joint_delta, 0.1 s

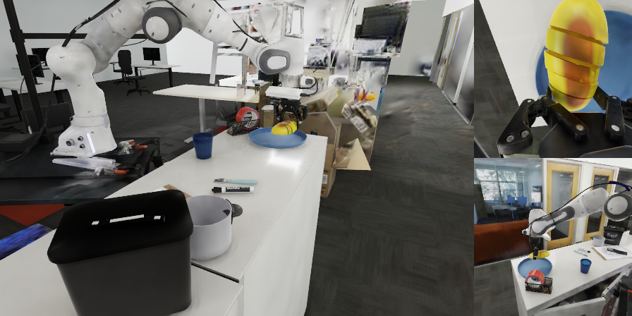R joints -10 54 19 -69 -12 124 -47, 771 44 71, 5 7 -100, -79 61 1, 68. Camera 496 -1098 409, 5 92 -38, 100 -5 0

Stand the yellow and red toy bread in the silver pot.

R452409499361534583585459
